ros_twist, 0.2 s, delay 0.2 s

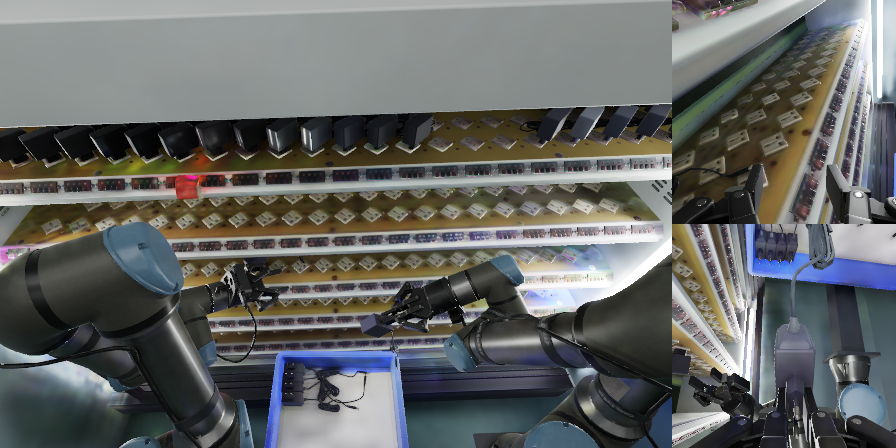R 310 -115 155, -12 86 -49, -99 -14 0, 14. L 470 174 98, 47 -79 -39, -88 -39 -27, 54. Camera -81 10 948, 67 0 -74, -3 -100 -2

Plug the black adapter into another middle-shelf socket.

right_twist: {linear: {x: 0.000, y: 0.000, z: 0.000}, angular: {x: 0.00, y: 0.00, z: 0.00}}
right_gripper: {position: 0.000}
left_twist: {linear: {x: -0.286, y: -0.301, z: 0.072}, angular: {x: -0.06, y: 0.41, z: -0.39}}
left_gripper: {position: 0.054}
